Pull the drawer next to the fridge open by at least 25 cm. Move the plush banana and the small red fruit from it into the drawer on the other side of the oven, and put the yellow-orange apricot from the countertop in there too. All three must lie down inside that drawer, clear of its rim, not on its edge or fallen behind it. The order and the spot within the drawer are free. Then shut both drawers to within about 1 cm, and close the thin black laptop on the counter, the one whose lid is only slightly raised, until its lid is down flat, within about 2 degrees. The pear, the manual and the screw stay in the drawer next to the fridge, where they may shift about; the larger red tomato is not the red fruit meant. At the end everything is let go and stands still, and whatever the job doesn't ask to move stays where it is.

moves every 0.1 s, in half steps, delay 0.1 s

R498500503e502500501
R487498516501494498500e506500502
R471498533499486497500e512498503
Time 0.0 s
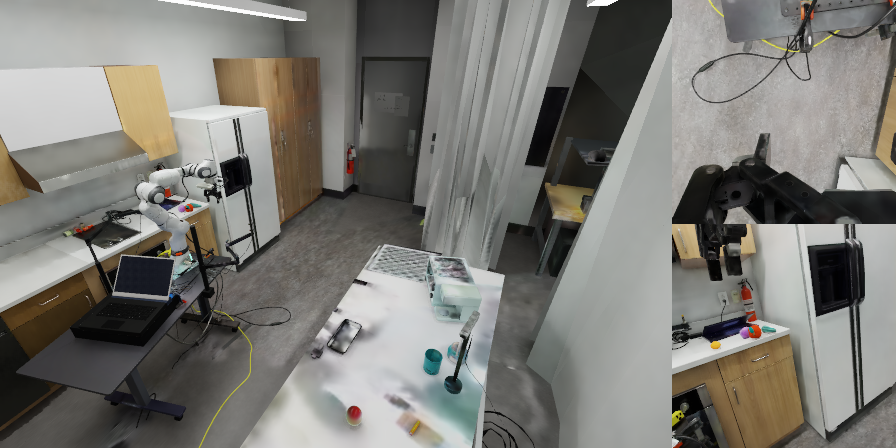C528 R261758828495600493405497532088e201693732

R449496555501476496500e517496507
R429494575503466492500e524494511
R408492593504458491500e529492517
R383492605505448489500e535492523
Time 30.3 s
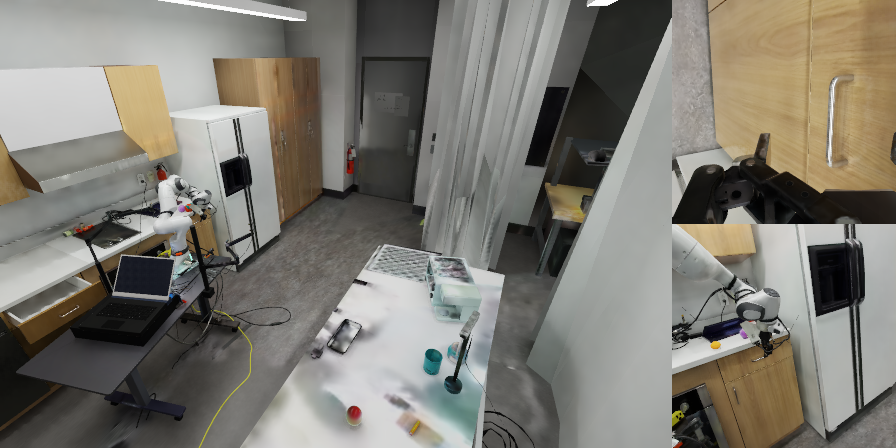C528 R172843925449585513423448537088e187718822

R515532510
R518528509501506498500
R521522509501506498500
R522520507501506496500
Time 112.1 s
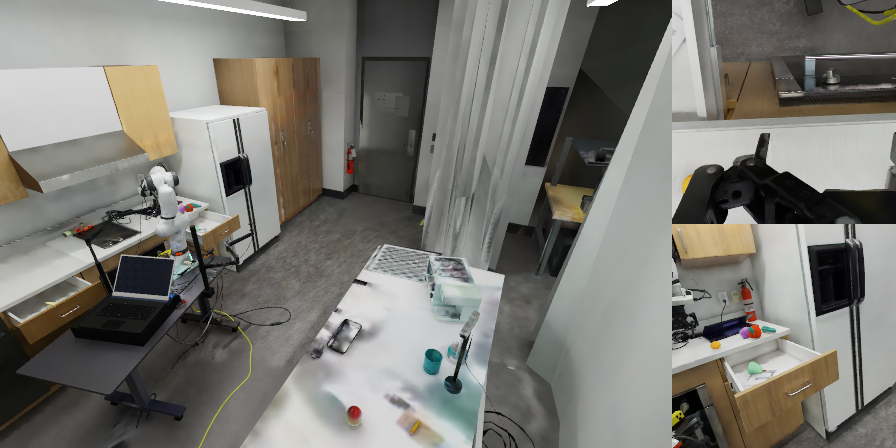C528 R131802857492600494456491411087e203689774

R561532557504500508500
R567532551504500508500
R577536551504500508500
R565532543506502506500
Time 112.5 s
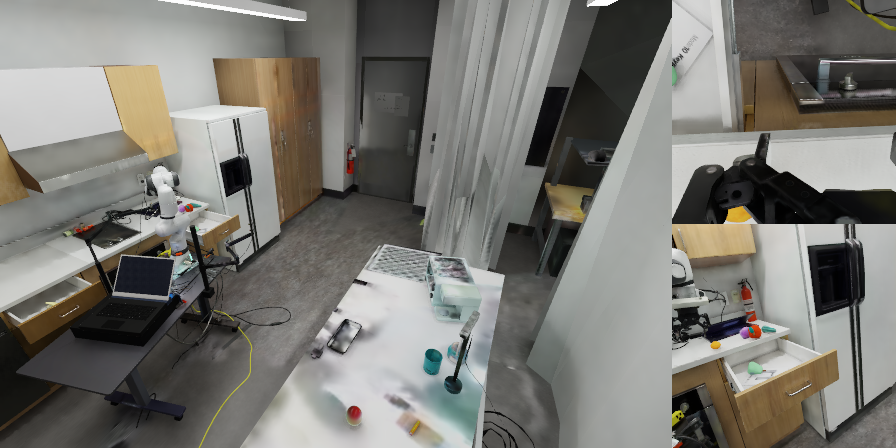C528 R140805864489599493457489410087e203689776

R571534537506502506500
R576534531506500506500
R587538528506500509500
R574532525506502506500
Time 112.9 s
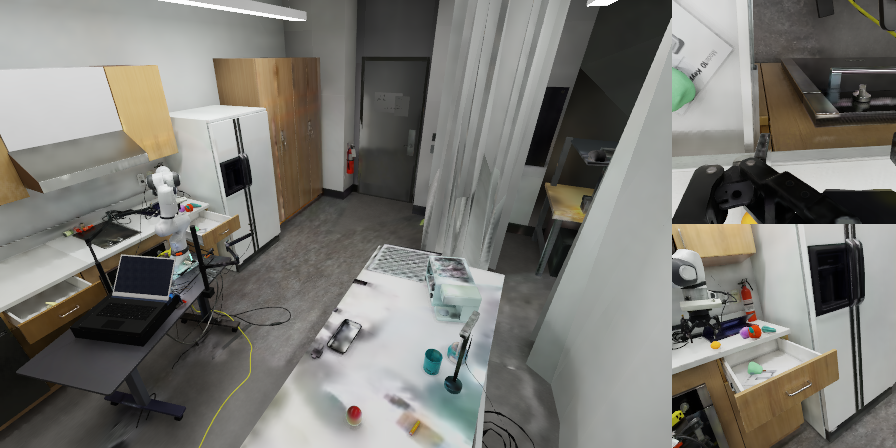C528 R151808868486599492459487410087e204689777

R578532520506502509500
R579530514506502509500
R590532509506502509500
R577528507506502509500
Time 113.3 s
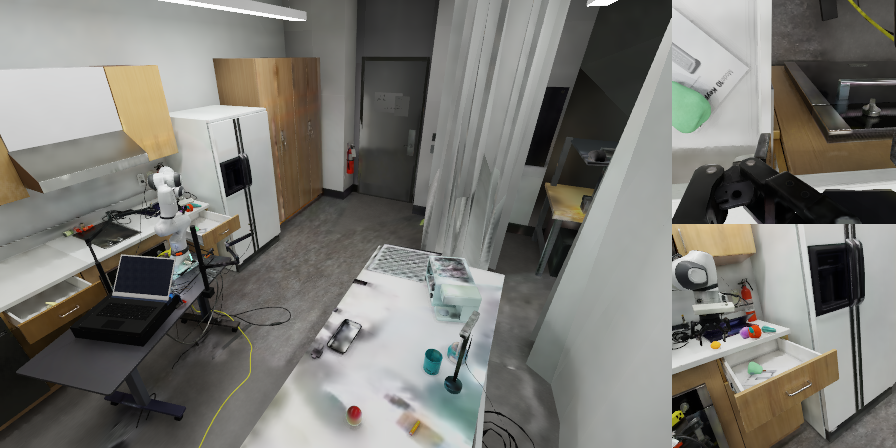C528 R162812871483598492460485410087e206689778

R578526501506504509500
R580524498506502509500
R588526493507502512500
R573520495508504510500
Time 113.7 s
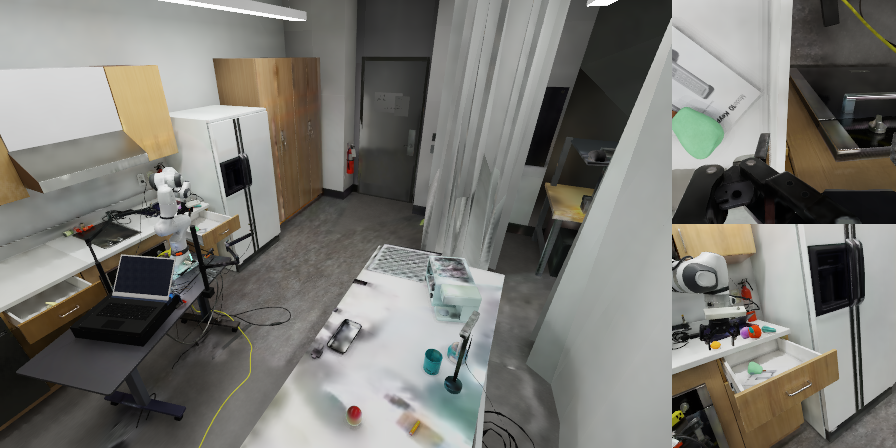C528 R174816871480598491461483410087e208689778

R575520495508504510500
R578522494508504510500
R588526493507502512500
R575522495506502509500
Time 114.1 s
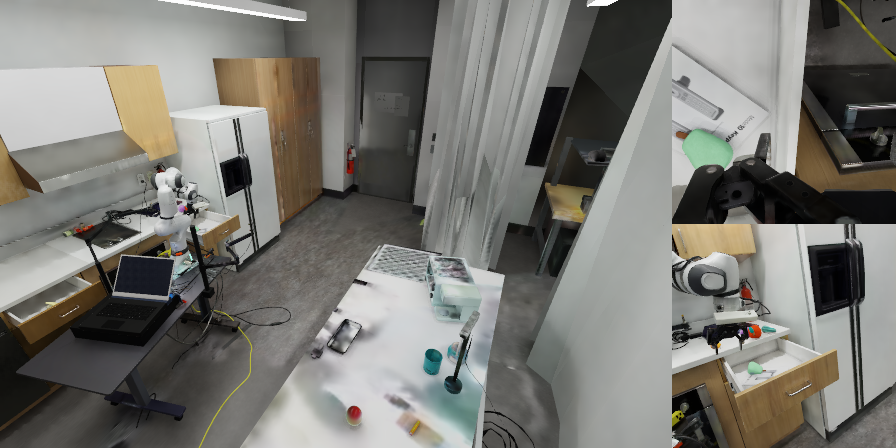C528 R185819870475596491461482410087e211689777

R578524494507502507500
R581526493506502506500
R591530493504504508500
R580528495504504505500
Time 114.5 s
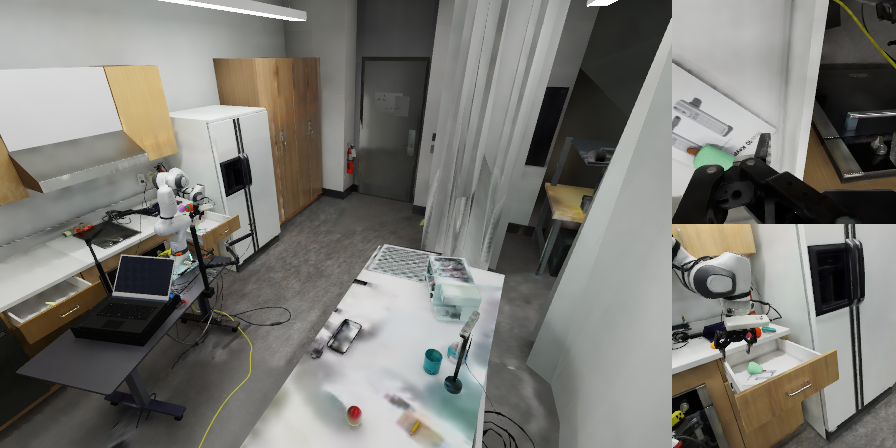C528 R196821869470595492463481409087e213689777

R584530493502502504500
R588534491501502503500
R598536490499502504500
R585532494
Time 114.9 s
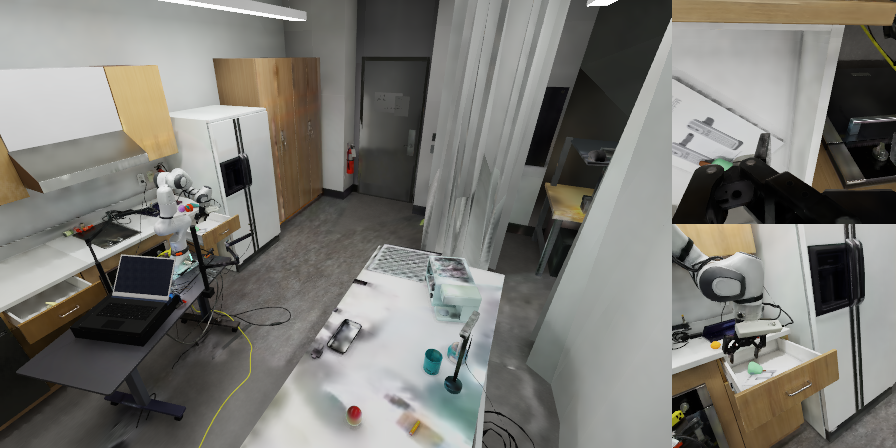C528 R207824868465594494463480409087e214690779

R590530497499502502500
R594530500497500501500
R605532497497500501500
R592530498
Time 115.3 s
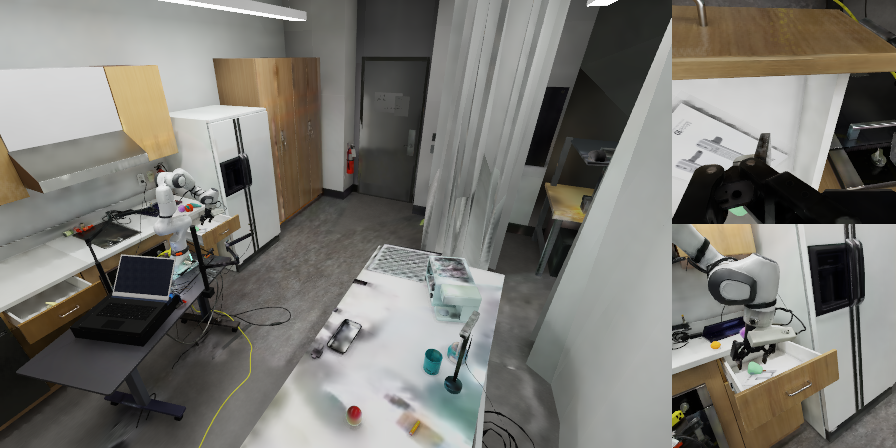C528 R218827866461592494464479409087e211691784

R595532498497500498500
R592532498496500499500
R593530497497500501500
R589530496
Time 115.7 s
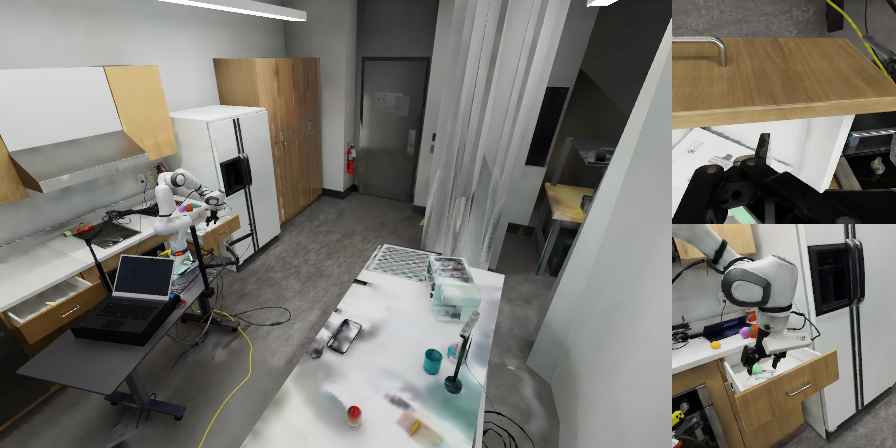C528 R229830866458590494465478409087e208693791

R570528499
R556524499495502497500
R549522499
R546520499497502498500
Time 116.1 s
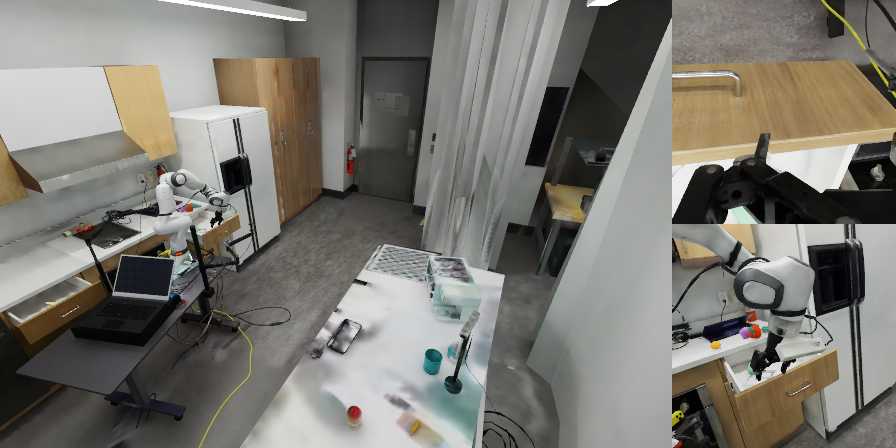C528 R237832865457590494466477409087e207696798

R544518498
R543516497
R540516498497502498500
R538514496
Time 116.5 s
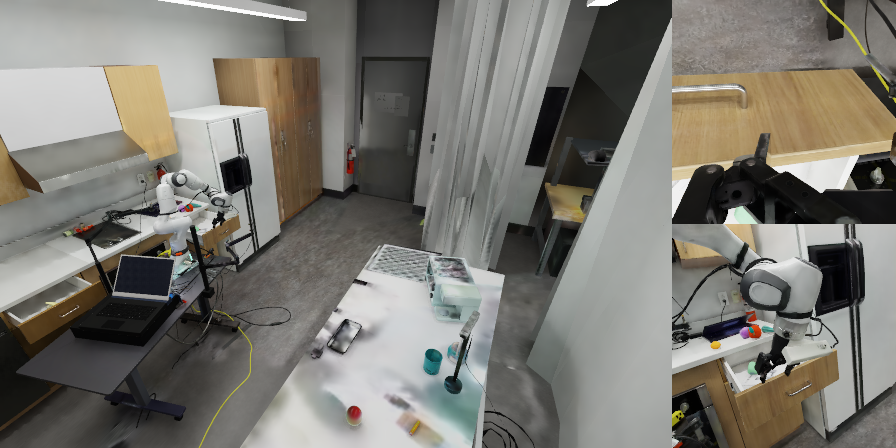C528 R241833865456589494467477409087e207698801

R537514498
R533514498
R526512498
R521510497
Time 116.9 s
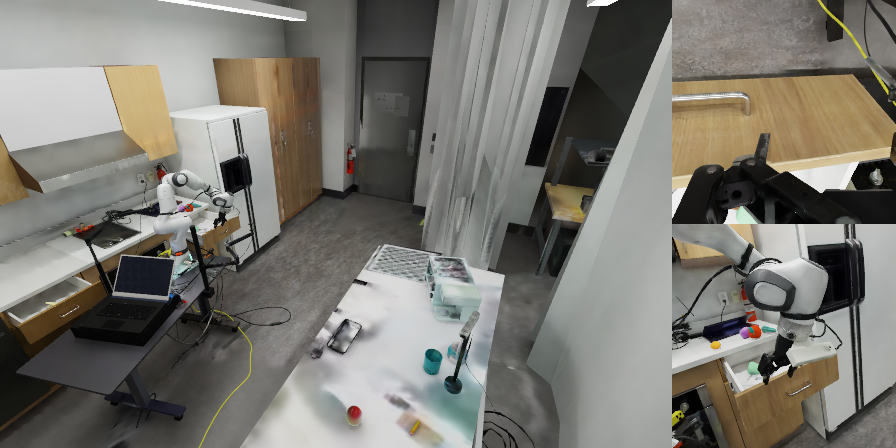C528 R243834865455589493467476409087e207699803

R519510496
R519508496
R521508497
R518508498
R513506499
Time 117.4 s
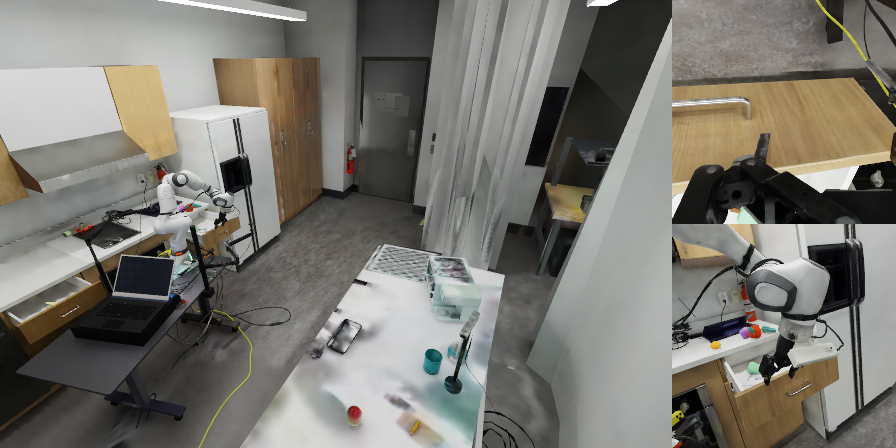C528 R245834865456589493466476409087e207700804

R507504500
hold
hold
hold
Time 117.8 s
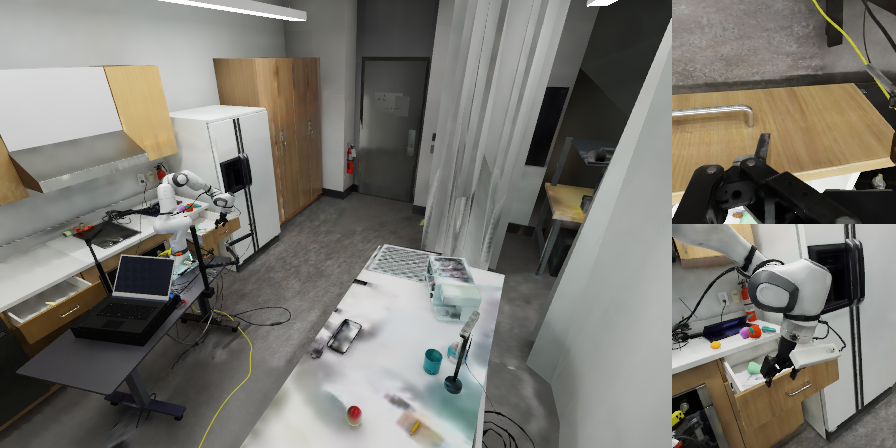C528 R246835864457590492466476409087e207700805

hold
hold
R497530501500500500460
R496560502500500500460
R496572502500500500460
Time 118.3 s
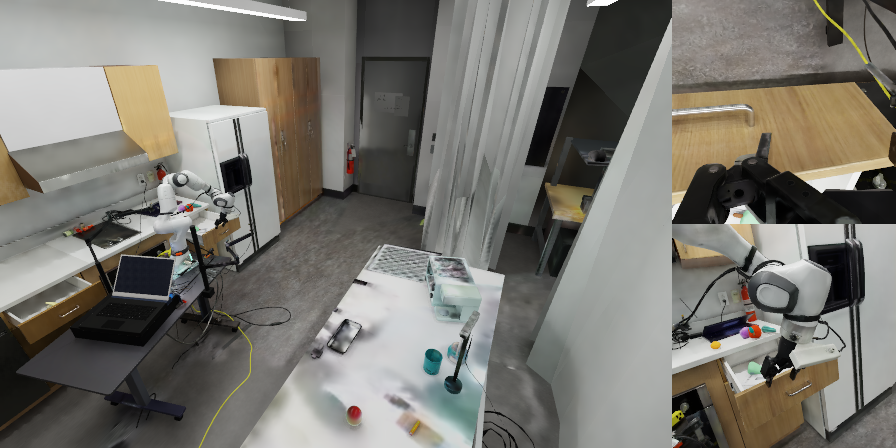C528 R245836865456590493465476409081e207701806

R491588503498498499460
R482592510499498497460
R475594517499498497460
R483570515499496497460
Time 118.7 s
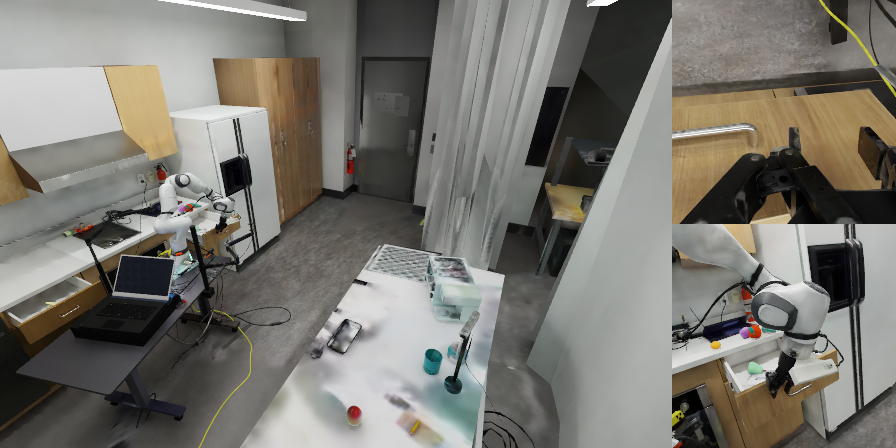C528 R242848865455589493465475410043e206706813

R478550519501496498461
R472532525502498497470
R468516527504498498480
R467506524504498498489
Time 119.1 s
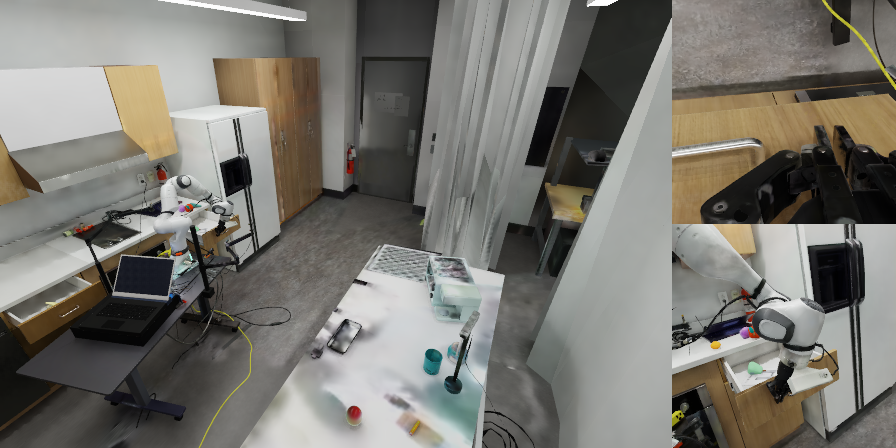C528 R237856868455589492466474410006e203711819

R454502530
R437500537504502498500
R446498531
R427496538504506498500
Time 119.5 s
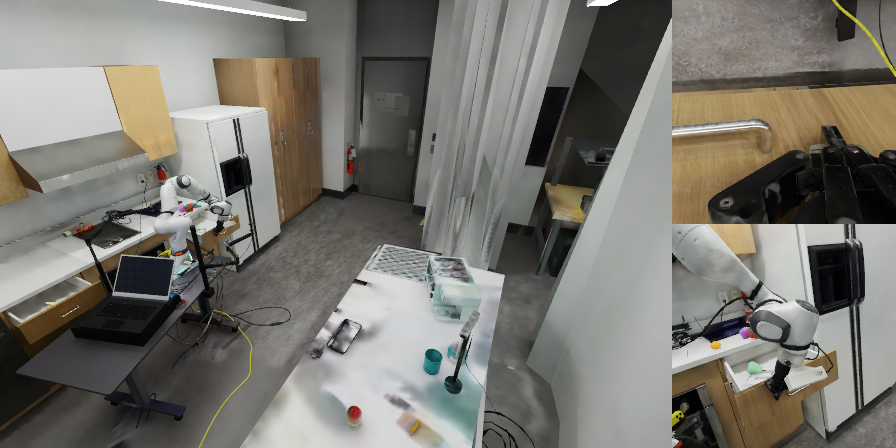C528 R232857871456589492467476409000e202712819

R412494543506506499500
R409492543504506501500
R398490545506506502500
R394488548506506502500
